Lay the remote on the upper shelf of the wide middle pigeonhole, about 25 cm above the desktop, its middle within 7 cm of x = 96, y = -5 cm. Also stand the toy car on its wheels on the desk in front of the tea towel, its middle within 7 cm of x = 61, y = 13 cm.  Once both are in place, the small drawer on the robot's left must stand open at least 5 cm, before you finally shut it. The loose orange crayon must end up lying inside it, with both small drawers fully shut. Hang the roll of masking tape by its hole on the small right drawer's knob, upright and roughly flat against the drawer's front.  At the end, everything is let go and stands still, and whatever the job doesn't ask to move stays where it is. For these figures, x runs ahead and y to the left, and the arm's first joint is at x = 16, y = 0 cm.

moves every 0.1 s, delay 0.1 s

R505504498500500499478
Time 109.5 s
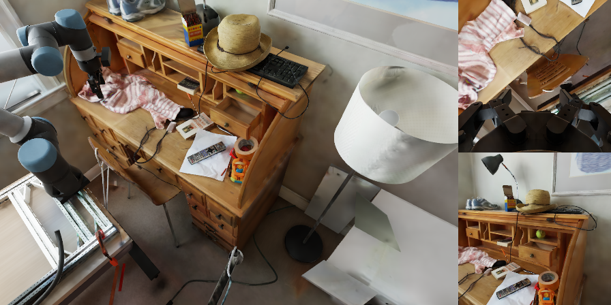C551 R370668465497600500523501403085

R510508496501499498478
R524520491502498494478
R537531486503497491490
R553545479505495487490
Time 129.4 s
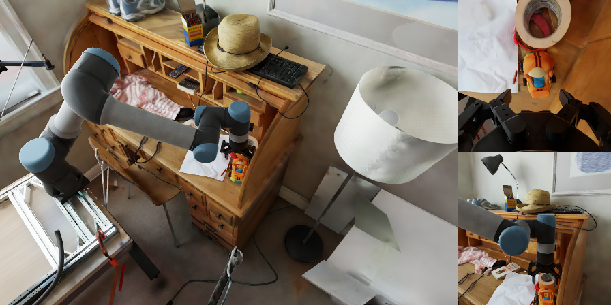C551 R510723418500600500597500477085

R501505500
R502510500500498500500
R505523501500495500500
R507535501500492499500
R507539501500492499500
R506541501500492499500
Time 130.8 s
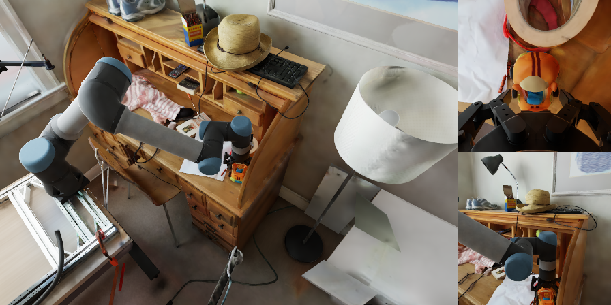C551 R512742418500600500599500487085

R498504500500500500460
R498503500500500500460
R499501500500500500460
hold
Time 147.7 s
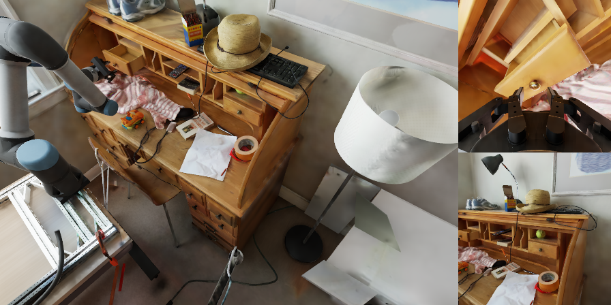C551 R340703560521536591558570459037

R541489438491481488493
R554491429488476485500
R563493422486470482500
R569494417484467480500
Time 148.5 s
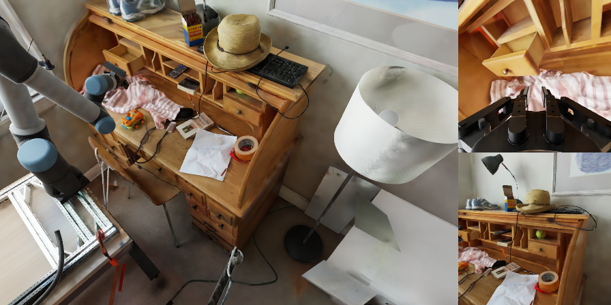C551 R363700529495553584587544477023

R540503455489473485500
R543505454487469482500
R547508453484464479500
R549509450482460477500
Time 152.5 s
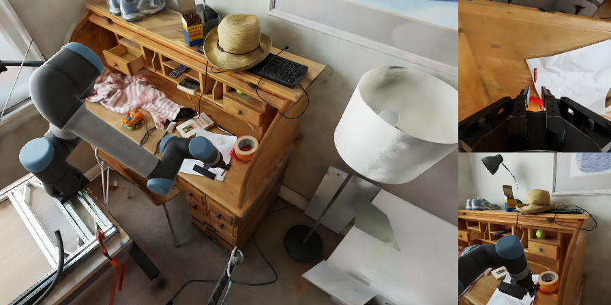C551 R492733418521591536413500549023

R500500498
hold
hold
hold
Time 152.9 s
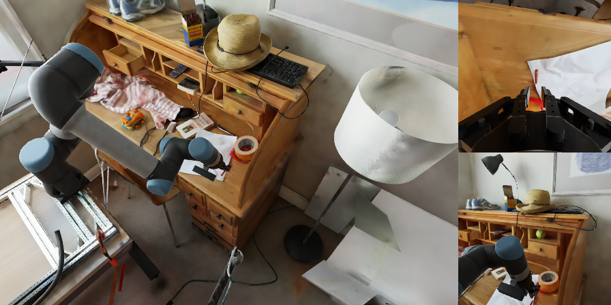C551 R493733417521591536413500550023

hold
R501506505
R503512508
R507525515
R510535521
R509537521
R507535519
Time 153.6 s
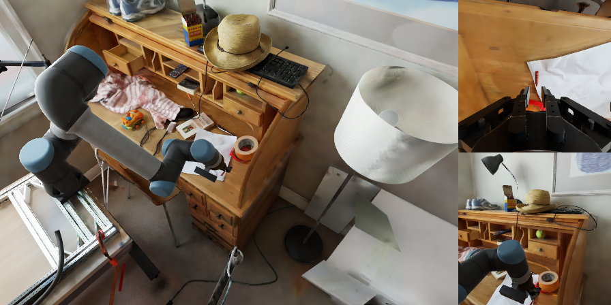C551 R494738418521591537413500550023

R505531515
R503526511
R502518508
R501512507
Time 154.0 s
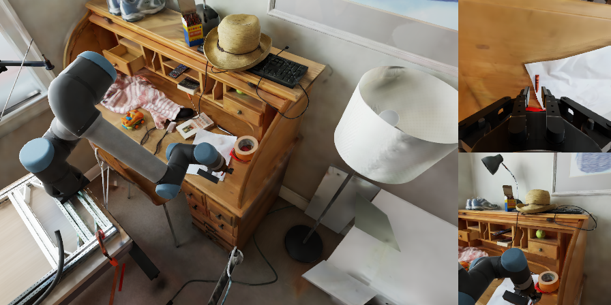C551 R495746421521591537413500550023

R500507506
R500503506
R500502505
R500501505
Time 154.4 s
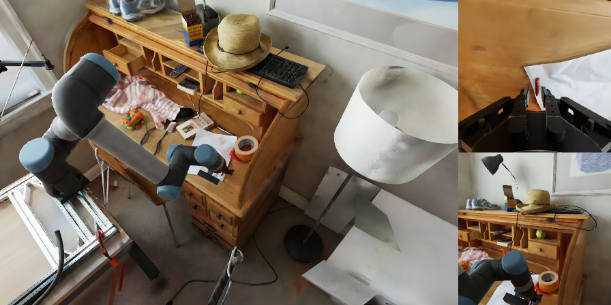C551 R495748421521591537413500550023

R500500505500499500477
R500500504500499500477
R500500502500499500477
hold
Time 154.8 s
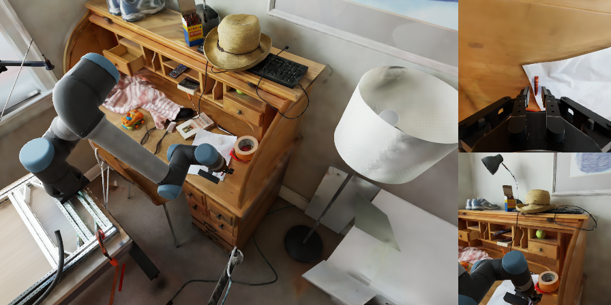C551 R495748423521591537413500550017

R500500500500500500489
R499500499500500500494
R499500499500500500494
R499500499500500500494
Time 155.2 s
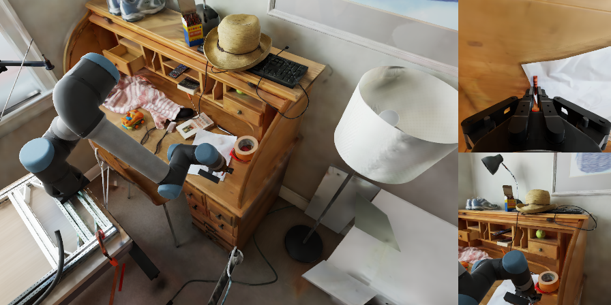C551 R496748423521591537413500549006

hold
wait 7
R503494497
R506489495
R506474495
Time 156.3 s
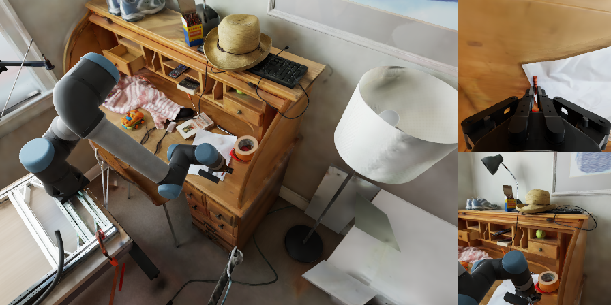C551 R495748423520591537413500549006

R507459496
R501447501
R495438506
R479442517501501499494
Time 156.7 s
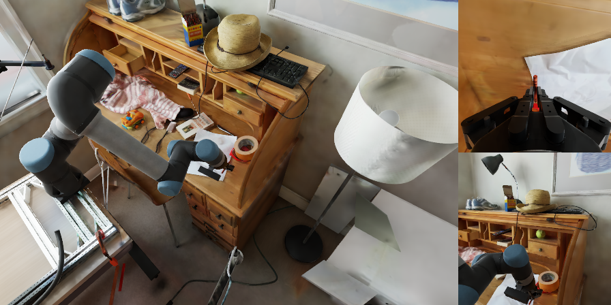C551 R496741423520591537413499549006

R465448527
R446455540502501498494
R432460550503500498494
R422463557504500497494
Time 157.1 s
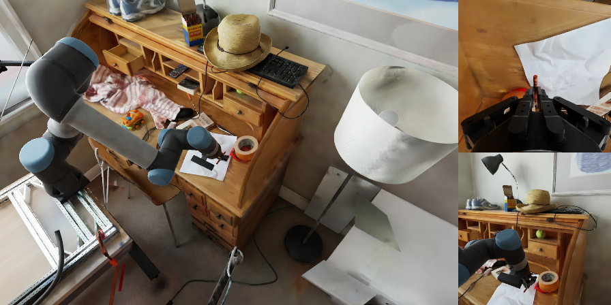C551 R488729428521590537413499549006

R416465561504500497494
R413466563504500497494
R411466564504500497494
R411466565504500497494
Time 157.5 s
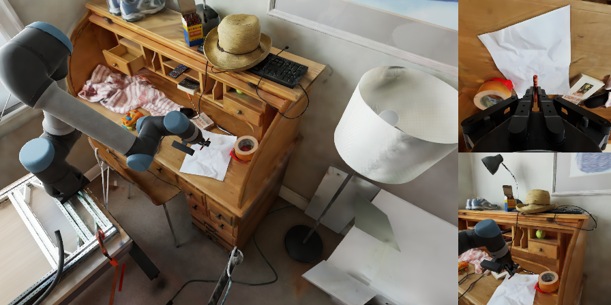C551 R469720442522589540413500549006

R411467565504500497494
R412467567504500497494
R413466568504500497494
R415466571504500497494
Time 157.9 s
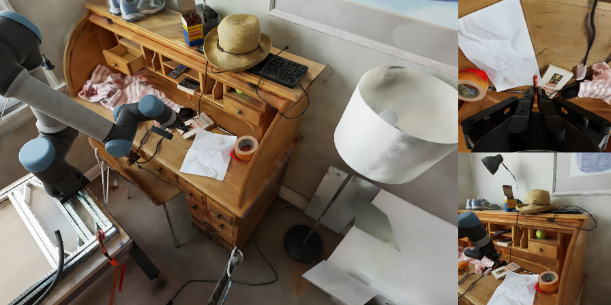C551 R447713457524587543413500549006

R417466572504500497494
R420466575505500497494
R422466577505500497494
R424465579505500497494
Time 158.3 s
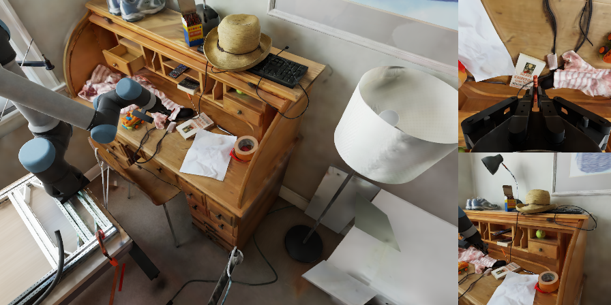C551 R428705475526585546413500549006

R426465581505500497494
R429464583505500497494
R431464585506500497494
R432464587506500497494
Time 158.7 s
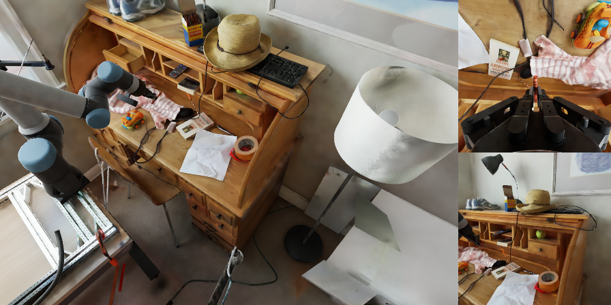C551 R410697494528583549413500549006

R434463588506500496494
R434463589506500496494
R435464590506501496494
R435467591505501497494
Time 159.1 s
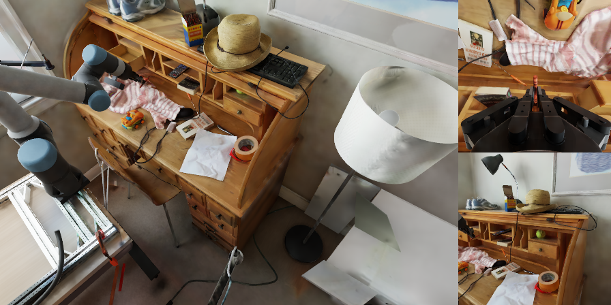C551 R394689514530580552413500549006

R435471592504501498494
R435476594503501499494
R435481595
R435488596
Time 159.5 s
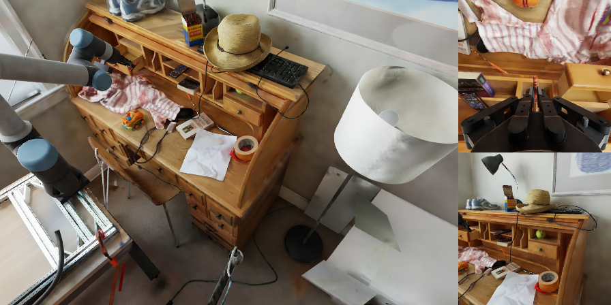C551 R378682536532578554413500550006

R436493597499501500494
R440498592
R444501586498501501494
R455502569
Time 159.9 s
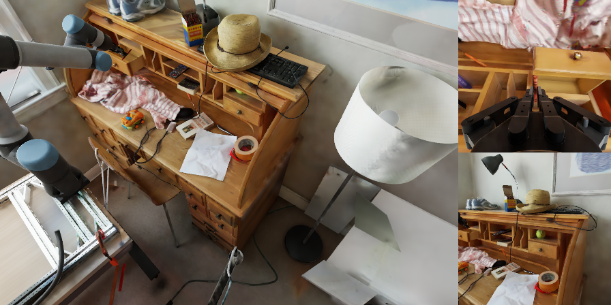C551 R364680558532578554414500551006

R465502553
R476501535
R485500521
R492500512
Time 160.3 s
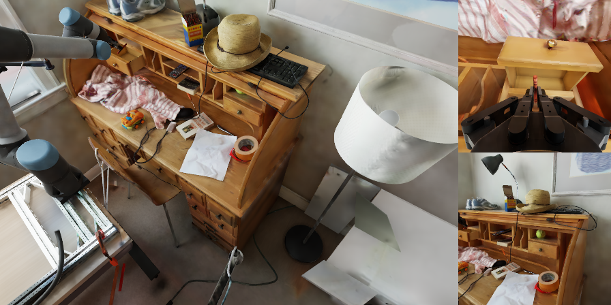C551 R355681572532579553414500551006

R495499507
R497499504
R498499503
hold
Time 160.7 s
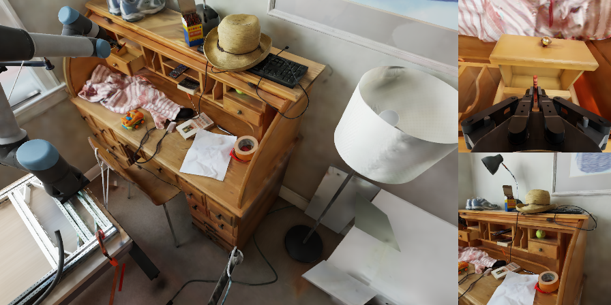C551 R353681574532579553414500551006

hold
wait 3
R502506502
R502511505
R503523507496500503494
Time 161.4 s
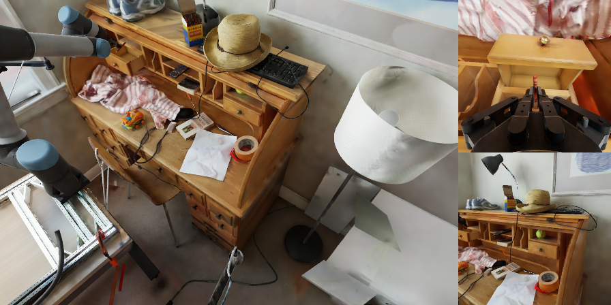C551 R353681574532579553414500551006

R504532509493500505494
R505543510488500508494
R507551509484500510494
R509552508482501511494
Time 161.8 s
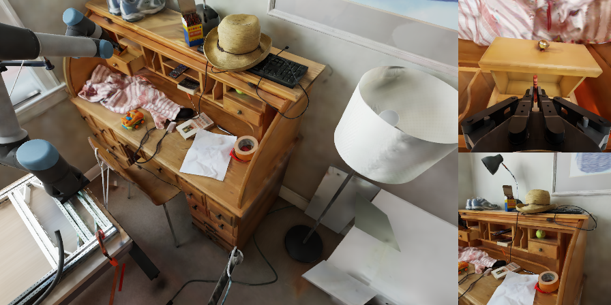C551 R353688577529582549414500551006

R510551507482501511494
R509543505484501509494
R509535504487501508500
R508524502491501505500
